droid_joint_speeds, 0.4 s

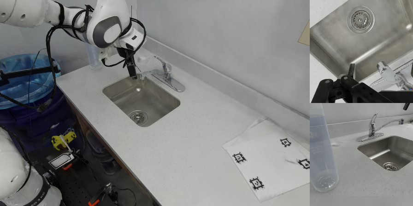R joints 0 -7 10 -131 2 139 45, 551 100 180, 23 6 -97, 56 81 18, 88. Camera 103 -477 676, 51 51 -69, 71 -71 0

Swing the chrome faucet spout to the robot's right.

[-0.06, 0.17, -0.05, -0.12, -0.03, 0.28, -0.03, 0.00]
